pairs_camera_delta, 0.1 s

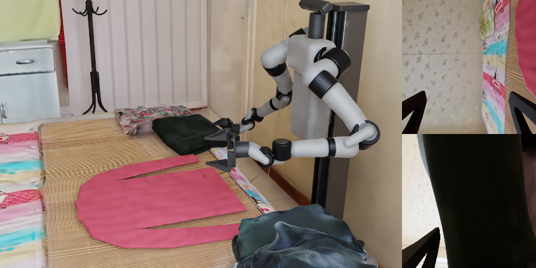R 60 -20 2480, -94 3 -33, -8 94 34, 57. L 24 56 1662, -100 4 5, 5 93 36, 87. Camera 910, 0 -93 -36

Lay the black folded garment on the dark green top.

R: position x=+0 y=-15 z=-6 rotation rx=+0.3 ry=+0.0 rz=-0.1 grip=-40 | L: position x=+0 y=+0 z=+0 grip=+1
